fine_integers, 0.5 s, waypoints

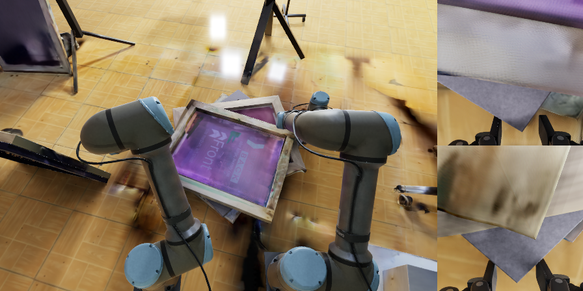R 667 -415 58, -1 0 -100, 100 -1 -1, 42. L 609 350 58, -1 0 -100, -98 21 1, 42. Camera -110 -8 1224, 53 3 -85, 2 -100 -2
66685,-41479,5760,-22320,-22048,121,4227,60852,34967,5757,19695,-24394,-21,4154

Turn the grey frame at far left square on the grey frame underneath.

69021,-40279,5836,-21528,-22817,110,4223,58010,35465,5780,20588,-23670,-15,4217
